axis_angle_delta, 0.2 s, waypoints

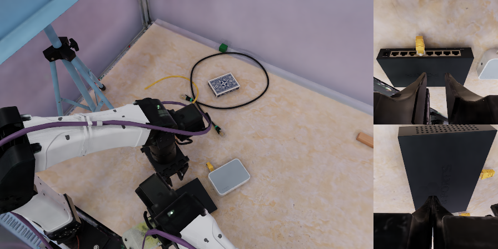R 166 68 58, 3 17 -99, 47 87 16, 0. L 235 136 78, 1 -2 -100, 88 -47 1, 25. Camera 65 -2 762, 41 24 -88, 50 -86 0

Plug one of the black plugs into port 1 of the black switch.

right position: 0.0 -0.3 3.0; rotation: 0.34 0.77 0.54 0.1
left position: 6.9 -0.1 1.0; rotation: 0.98 0.17 0.03 0.6; gripper: 3.0
